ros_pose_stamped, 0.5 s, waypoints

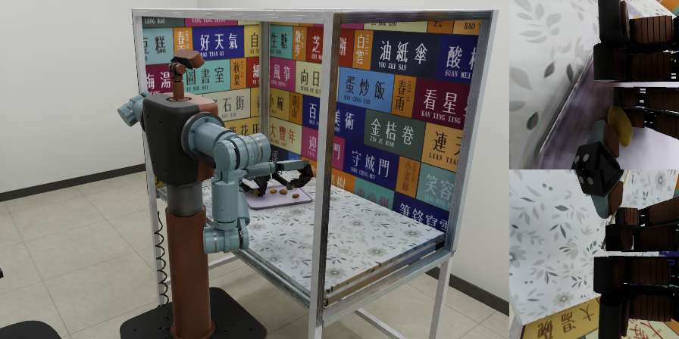R 330 -271 203, 3 -16 -99, -84 53 -11, 0, tips -70 -83 97, -68 -97 102, -39 -86 79, -14 -82 62, 5 -92 53. L 446 135 12, 17 4 -99, 55 -83 5, 13, tips -69 84 97, -73 117 109, -43 108 98, -12 83 62, 8 92 53. Camera -723 -1440 851, 56 76 -34, 81 -59 0
right_pose: {position: {x: 0.3303, y: -0.2709, z: 0.2033}, orientation: {x: 0.477, y: -0.875, z: 0.076, w: 0.025}}
right_gripper: {position: 0.0000}
right_thumb: {thumb_x: -0.0703, thumb_y: -0.0828, thumb_z: 0.0974}
right_index: {index_x: -0.0681, index_y: -0.0970, index_z: 0.1022}
right_middle: {middle_x: -0.0395, middle_y: -0.0865, middle_z: 0.0791}
right_ring: {ring_x: -0.0141, ring_y: -0.0816, ring_z: 0.0622}
right_little: {little_x: 0.0055, little_y: -0.0918, little_z: 0.0527}
left_pose: {position: {x: 0.4456, y: 0.1349, z: 0.0123}, orientation: {x: 0.954, y: 0.288, z: 0.086, w: 0.003}}
left_gripper: {position: 0.0134}
left_thumb: {thumb_x: -0.0690, thumb_y: 0.0842, thumb_z: 0.0971}
left_index: {index_x: -0.0729, index_y: 0.1170, index_z: 0.1090}
left_middle: {middle_x: -0.0432, middle_y: 0.1079, middle_z: 0.0976}
left_ring: {ring_x: -0.0121, ring_y: 0.0827, ring_z: 0.0617}
left_little: {little_x: 0.0083, little_y: 0.0917, little_z: 0.0530}

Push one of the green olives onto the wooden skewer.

right_pose: {position: {x: 0.3614, y: -0.2627, z: 0.2301}, orientation: {x: 0.510, y: -0.852, z: 0.116, w: 0.004}}
right_thumb: {thumb_x: -0.0704, thumb_y: -0.0827, thumb_z: 0.0975}
right_index: {index_x: -0.0681, index_y: -0.0969, index_z: 0.1022}
right_middle: {middle_x: -0.0395, middle_y: -0.0865, middle_z: 0.0792}
right_ring: {ring_x: -0.0141, ring_y: -0.0814, ring_z: 0.0617}
right_little: {little_x: 0.0055, little_y: -0.0919, little_z: 0.0528}
left_pose: {position: {x: 0.4454, y: 0.1349, z: 0.0123}, orientation: {x: 0.954, y: 0.287, z: 0.086, w: 0.002}}
left_gripper: {position: 0.0114}
left_thumb: {thumb_x: -0.0690, thumb_y: 0.0843, thumb_z: 0.0970}
left_index: {index_x: -0.0727, index_y: 0.1166, index_z: 0.1089}
left_middle: {middle_x: -0.0431, middle_y: 0.1074, middle_z: 0.0973}
left_ring: {ring_x: -0.0121, ring_y: 0.0823, ring_z: 0.0610}
left_little: {little_x: 0.0083, little_y: 0.0917, little_z: 0.0529}
